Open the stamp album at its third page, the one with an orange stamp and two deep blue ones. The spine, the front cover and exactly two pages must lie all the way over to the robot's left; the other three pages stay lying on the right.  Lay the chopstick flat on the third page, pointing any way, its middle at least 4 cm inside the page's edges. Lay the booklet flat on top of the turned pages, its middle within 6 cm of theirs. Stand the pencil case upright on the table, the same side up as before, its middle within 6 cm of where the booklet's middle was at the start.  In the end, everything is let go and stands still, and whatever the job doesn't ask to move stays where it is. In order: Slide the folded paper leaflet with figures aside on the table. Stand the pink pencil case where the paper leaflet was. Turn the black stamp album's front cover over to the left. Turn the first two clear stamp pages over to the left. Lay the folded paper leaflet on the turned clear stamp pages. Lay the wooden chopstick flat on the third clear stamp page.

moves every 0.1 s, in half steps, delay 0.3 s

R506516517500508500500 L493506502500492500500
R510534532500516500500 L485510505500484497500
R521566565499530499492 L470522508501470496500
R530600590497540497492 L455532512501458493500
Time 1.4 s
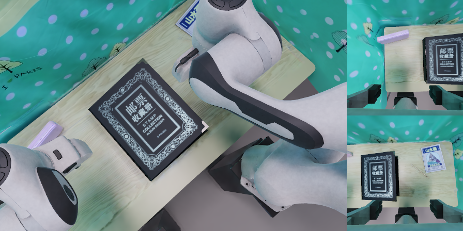C578 R520690327498600499577502564078e595605239 L433691253501600497578501562078e505604166

R536624610497548494496 L445542517500450492500
R537636617494550492500 L440548519498446487500
R536640618494550492491 L438550521498444487500
R533636621494550492500 L438550524498444487500
R530630624494550492492 L438548524498444487500
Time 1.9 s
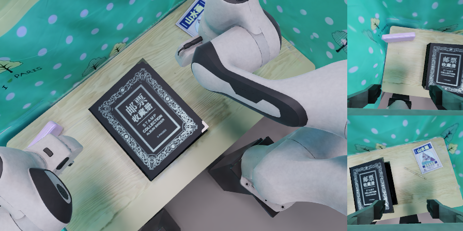C578 R524700338496600501588503547064e587601246 L429694254502600499564499577078e503603170

R530628627494550492500 L438546524498444487500
R530628627496550493493 L440546522500446489500
R529628625496550493500 L438546521500446489500
R525628618496544496495 L438546521501444487500
R519626610496538496500 L440546519501444487500
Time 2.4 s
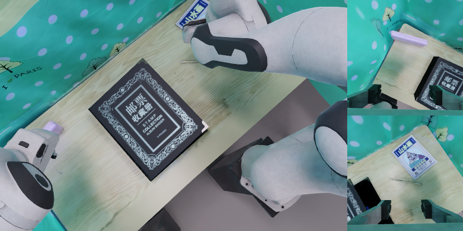C578 R532722358498600501599502517049e571599273 L420701257507600501535497594078e494599181

R512620600497526497500 L438548521500444489500
R506616595499518499500 L438548521500446489500
R501598576499510499500 L440548522500446489500
R500582564 L438548521500446489500
R496556541 L438548521500444489500
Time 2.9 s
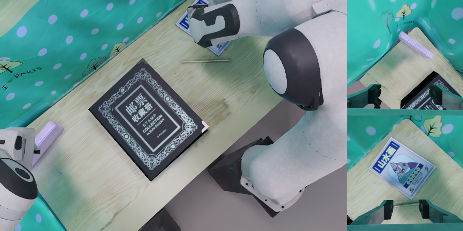C578 R537740376500600500600500495042e560606297 L411706259511599505505495600078e485598190

R495534526 L438550518500444489500
R495520514 L438550518501444490500
R496512507 L438550518501444490500
R497510506 L438550518500444492500
R499512504 L438548518498446490500
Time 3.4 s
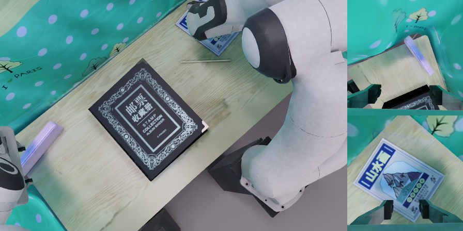C578 R537752386502600499600498491042e554616311 L401714263514598510468495595078e474599198

R500512503 L438548521500446489500
R500510503 L438548521501446490500
R500506503 L440554519501448490500
L442558517500450492500
L455572512498462493500
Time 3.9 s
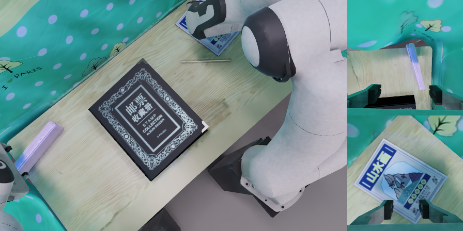C578 R537753386501600499600499491042e554616312 L391720265515598515438497579078e465602205

L465584511500472494500
L476582507501482496500
L485576505500490497500
L487552504500494497500
L490530507
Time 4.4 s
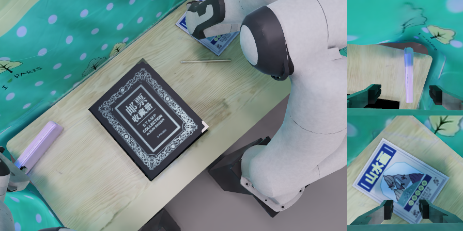C578 R537754387501600499600499491042e554617312 L384730267514597519421500562078e456606211

L490516507
L492508506
L494508506
L496510504
L494510503
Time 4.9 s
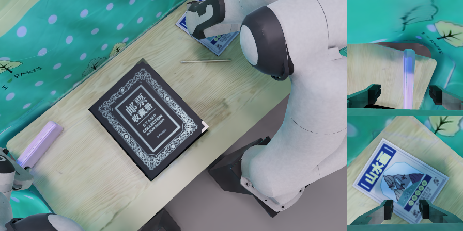C578 R537754387501600499600499491042e554617312 L383737267515597518419501559078e452609215

L494510503
L494508500
L497506500
hold
hold
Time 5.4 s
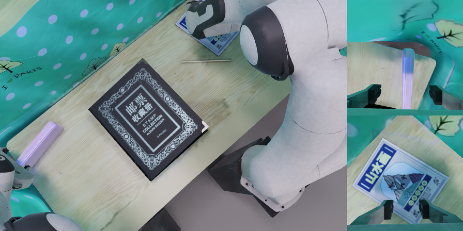C578 R537754387501600499600499491042e554617312 L383737268515597519419501558078e451609215

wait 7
R501500496
R501500496
R496516516 L497516500
R491528536 L493536502
R492528537 L493538502
R490544548 L494552500
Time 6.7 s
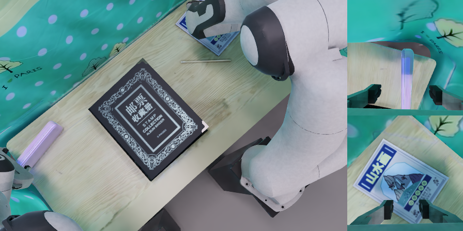C578 R537753387501600499600499491042e554617312 L382738268515597519419501559078e450610215

R490554548 L494556503
R491556547 L494550503
R492558540 L493546504
R495554531 L492540503
R495548526 L490536504
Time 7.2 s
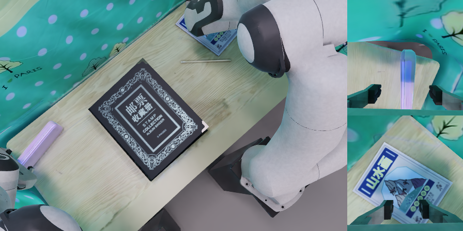C578 R536755391501600500600499491042e553619315 L382744268515597520419500558078e447612218

R495542523 L493532504
R495538523 L493530504
R493532521 L493524504
R495534523 L493516504
R496538521 L493512504
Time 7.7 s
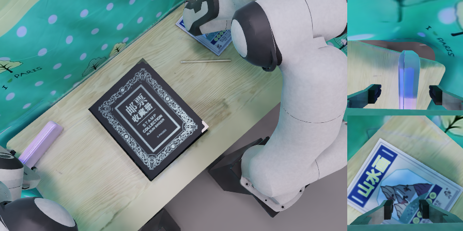C578 R536761392501600498600499491042e552623319 L382749268515597519419501558078e444615220

R496538521 L493508504
R496536521 L494508503
R496532521 L494508503
R495528523 L496508501
R495524523 L497508503
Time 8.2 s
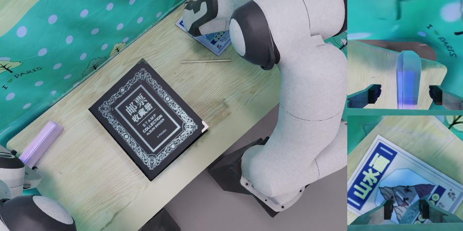C578 R536763392501600498600498491042e551625320 L382751268515597519419501558078e443616221

R496522518 L499506501
R499518513
R499510507
R499504501
R500504497
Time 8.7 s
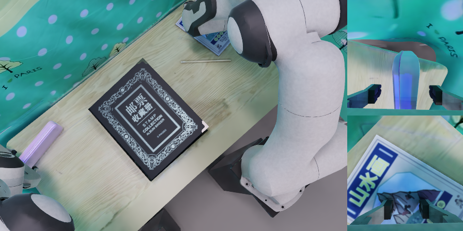C578 R535766394501600499600499491042e551627322 L381753268515597519419501559078e442617221

R500504497
R500504497
R500504497
R500504497
R500504497
R500504497
R500504497
R500504497
R518502501 L501496499500498500494
R534502505 L501496499500498500494
R551502510 L501496499500500500487
R567500514 L501496499500500500487
R575498514 L501496499500500500487
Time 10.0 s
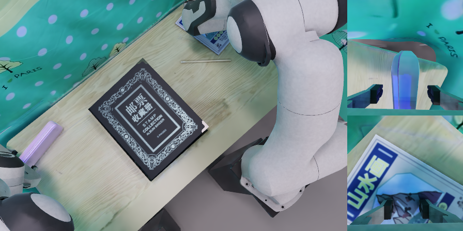C578 R535766396501600499600499491042e551628323 L381753268515597519419501558071e442617221

R575498511 L501496499500500500487
R572494497 L501496499500500500487
R568490482 L501496499500500500487
R566488463 L501496499500500500487
R567486448 L501498499500500500487
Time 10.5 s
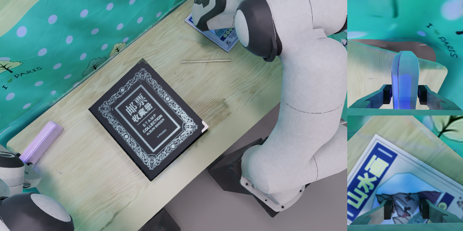C578 R545766398501600499600499491042e556628324 L381753268515597519419501558037e442617221

R571486432 L501498499500500500487
R574486424 L501498499500500500494
R574488418 L501498499500500500494
R571488418 L503498500500500500494
R569488417 L503476500500500500504
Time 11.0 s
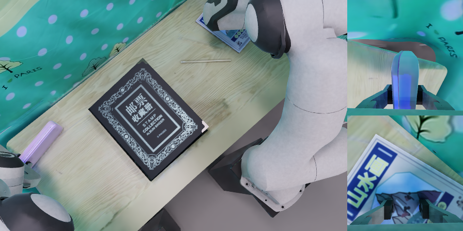C578 R556766396501600500600499491042e560627324 L381753268515597520419501558028e442617221

R568488418 L503452500
R566488417 L510430504
R566488417 L517416508
R565488418 L537410522
R565488418 L556412537494498500500
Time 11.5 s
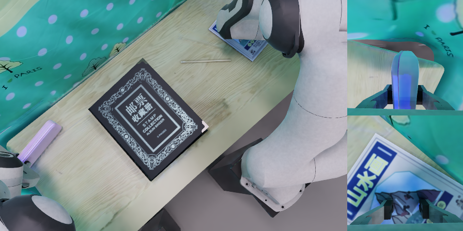C578 R568766387501600500600499491042e566623322 L381750269514597521419499558028e444616220

R565488418 L579416559493500499500
R562488418 L596422573493500499500
R562488418 L606436583493502499500
R559488418 L609450589494506500500
R555488417 L612470591494510500500
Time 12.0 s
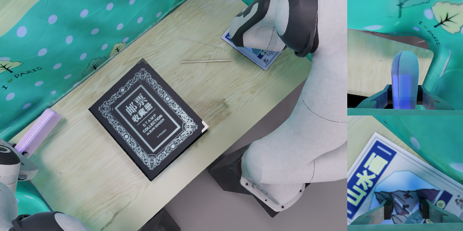C578 R578766379501600500600499491042e571620320 L386735275514596522419498559028e453609216

R551488416496500501500 L612486594492512500500
R541488414493500502500 L611498596492512500500
R531488413493500502500 L611502599493514502500
R518488412490500502500 L606504603494514503500
R508488408490500502500 L601504609496514504500
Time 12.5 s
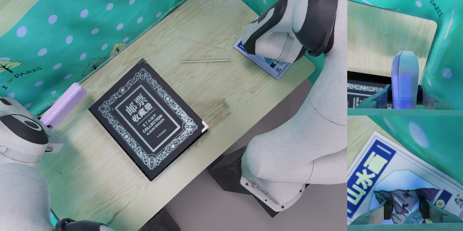C578 R589766370501600500600499491042e578618317 L407725293516596522423499563028e464604215

R496488404487500502500 L598506614496514504500
R488488400486498503500 L597512619496514504500
R483488397484498502500 L597518624496514501500
R477488394482498502500 L597524627496514501500
R473488393482498502500 L562526597496508501500
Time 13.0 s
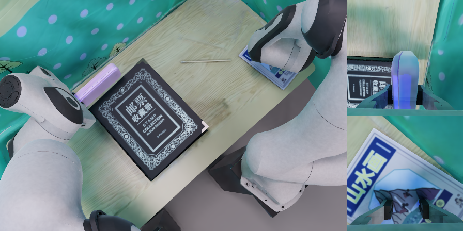C578 R593766359500600496599499490042e580616314 L433723312519597518431500572028e469605219

R470488393480498503500 L528526566496504501500
R467488393479500502500 L498526537
R466488392479500502500 L485522521494498503500
R466488392479502502500 L486518517494498503500
R464488390479502502500 L488516516494498503500
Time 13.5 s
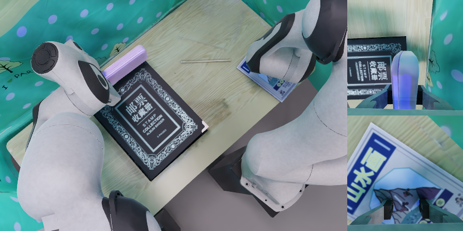C578 R590766347500599490600500491042e579613311 L449723327521596517437499578028e470608226

R464488390477502500500 L492514517
R464490390477504500500 L496512513
R472490411483504500500 L500508508
R479490432486502500500 L503502503
R485490449489502500500 L503498500
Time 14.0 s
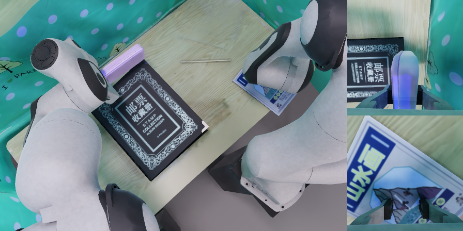C578 R587766336499598483600500492042e577611308 L447724329519597516437500578028e469609228

R488490458490504499500 L503494497
R488488461492504500500 L504494496
R488488463492502500500 L503496494
R489488465492502500500 L503496494
R489488465492502500500 L501496496
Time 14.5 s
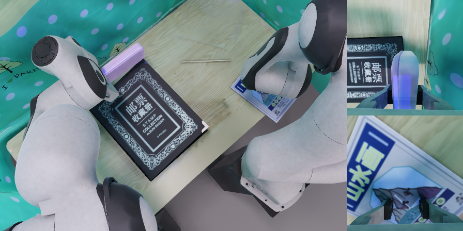C578 R584766329498598478600500492042e576610307 L447726330519597515437501577028e468610230

R489488465492502500500 L500496494
R489488465492502500500 L500496494
R489488465492502500500 L500496494
R489488465492502500500 L501496496
R489488465492502500500 L503496494
R489488465492502500500 L503496494
R489488465492502500500 L503498494
R489488465492502500500 L501498496
R489488465492502500500
R489488465492502500500
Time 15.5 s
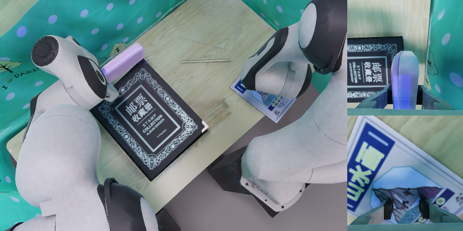C578 R584766329498598478600500492042e576610307 L447725330519597515437501577028e468610230

R489488465492502500500
R489488465492502500500
R478474482492502500509
R467460496492502500509
R448442525494498500516
R436424555500492500510
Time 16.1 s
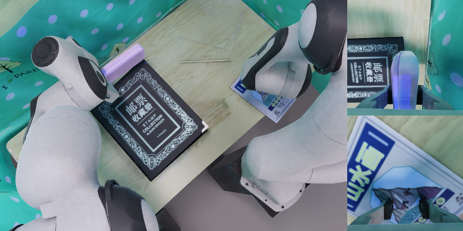C578 R584766329498598478600500492043e576610306 L447725329519597515437501578028e468610229

R429424568506476500506
R429430565509464503500
R433444555511456503500
R436454546510452504500
R439460544510448504500
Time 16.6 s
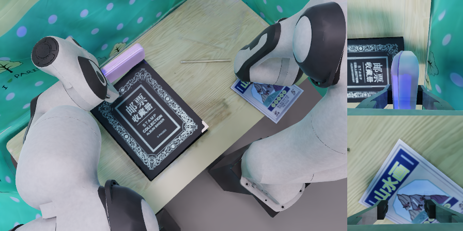C578 R575760337499597477600501499059e572607302 L447725329519597515437501578028e468610229

R440462545511446503500
R440462548511444503500
R439462549511444503500
R437462548511444503500
R439462546513446504500
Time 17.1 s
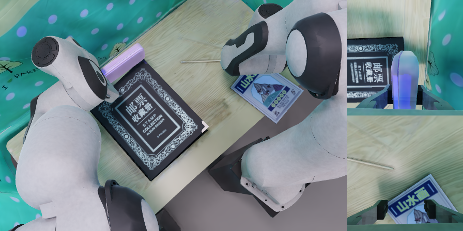C578 R563755349501599485596503529059e568606299 L447725329519597515437501578028e468610229

R437462542513446504500
R436462538513446504500
R434460534511444505500
R433458529511444505500
R430456524510446507500
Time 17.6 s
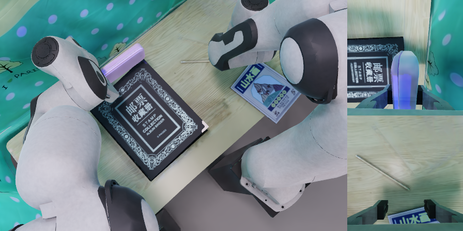C578 R550750359500600493580504560059e566606298 L447725329519597515437501578028e468610229

R430452521509448508500
R428448514507448510506
R429444510506448511506
R431440505504448510507
R432436501502448510500
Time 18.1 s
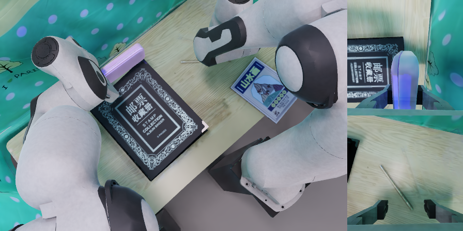C578 R535745365495600500553503584060e564606298 L447725329519597515437501578028e468610229

R432430496502448510506
R432426493503448511500
R433424491503448511505
R433424491503448511500
R435424490503448508505
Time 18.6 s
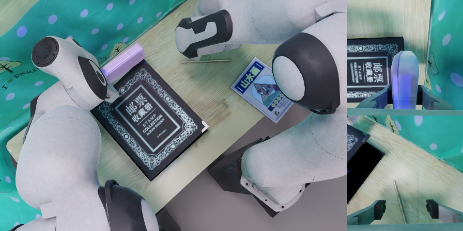C578 R518739367486599500522503598067e562606296 L447725329519597515437501578028e468610229

R435424490504448510500
R430426483502448510506
R427428474502448510500
R420428459499450510500
R413428446499450510500
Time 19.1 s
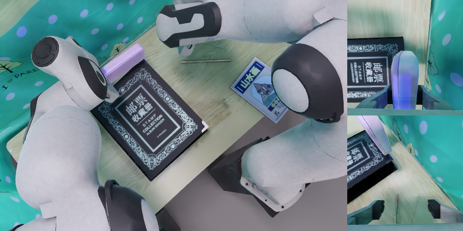C578 R503730367478598496491502600071e560605294 L447725329519597515437501578028e468610229

R405428428497452509500
R400430417497452509500
R404436413496454507500
R409444412497458506500
R432474426497468503500
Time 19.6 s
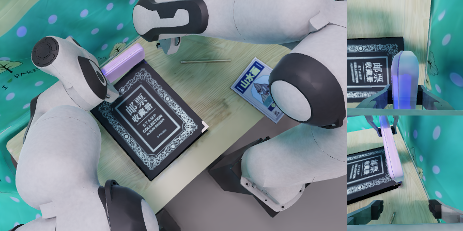C578 R485721361471595488460500592074e558605293 L447725329519597515437501578028e468610229

R451502441499478501500
R472528459499486499500
R484546473499492499500
R490548485
R494544489
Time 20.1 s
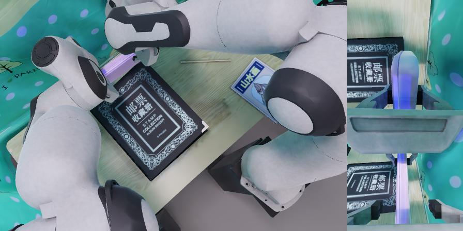C578 R466715347470593479439498580074e555605290 L447725329519597515437501578028e468610229

R497530492
R498518493504496496500
R501504496504496496500
R503494497507496496500
R506490500507496496500
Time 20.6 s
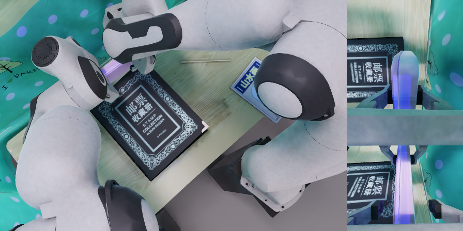C578 R462725343469592476438500578074e552608297 L447725329519597515437501578028e468610229

R506490500507496496500
R507490498506496494500
R507490498506496494500
R508492500506496494500
R510492498504498496500
R510490498
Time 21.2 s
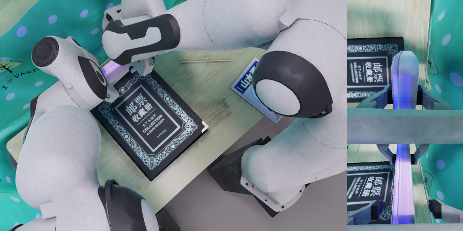C578 R461726343469592476437500578074e551609298 L447725329519597515437501578028e468610229

R510490498
R508492497
R508496494
R508500491
R507502493
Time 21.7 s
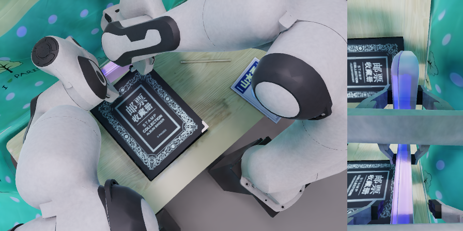C578 R461725344470593477436498577074e551608297 L447725330519597515437501577028e468610230

R506502494
R503502497
hold
hold
hold
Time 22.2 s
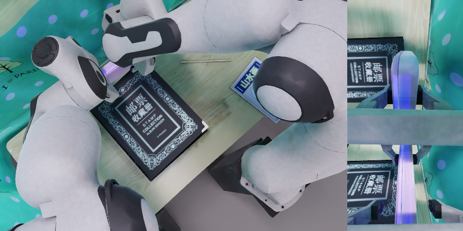C578 R462725343471593477436499577074e551608296 L447725330519597515437501577028e468610230

hold
R499500501500500500494
R499500501500500500494
R499500501500500500487
R499500501500500500487
R499500501500500500494
R499500501500500500487
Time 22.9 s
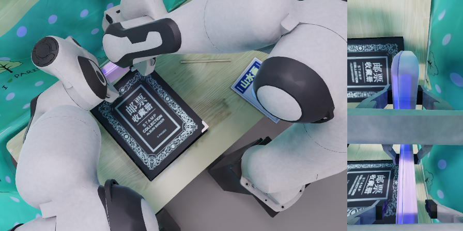C578 R463725343472593477436499577063e551608296 L447725330519597515437501577028e468610230

R499500501500500500487
R499500501500500500487
R499500501500500500487
R499500501500500500487
R499500501500500500487
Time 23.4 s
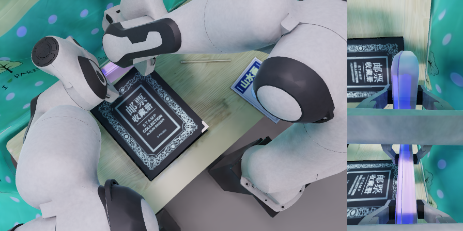C578 R463725343472593477436499577032e551608296 L447725330519597515437501578028e468610230

R499500501500500500494
R499500501500500500494
R499500501500500500494
R499500501500500500504
hold
